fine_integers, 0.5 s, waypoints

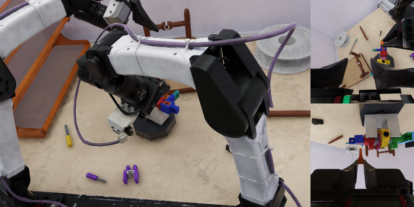R 258 -60 193, 47 -25 -85, 51 86 2, 17. L 367 -22 266, -15 -91 -39, -84 32 -43, 77. Camera -250 -196 701, 65 21 -73, 14 -98 -16
25843,-6014,19295,6965,24963,-1686,1740,36655,-2231,26606,9772,-19650,11769,7688

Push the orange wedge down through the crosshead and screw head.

25895,-6074,18252,6661,25064,-1951,156,36650,-2227,26585,9761,-19664,11776,7704
